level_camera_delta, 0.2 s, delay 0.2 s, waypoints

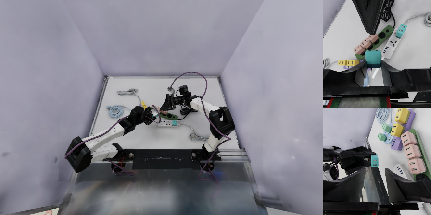R 11 769 453, -94 34 -2, 31 86 40, 54. L -59 797 410, 67 50 55, 50 25 -83, 41. Camera 944, 0 86 52, 100 0 0

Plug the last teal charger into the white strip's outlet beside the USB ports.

R499494497502497504500 L504491506503499497459
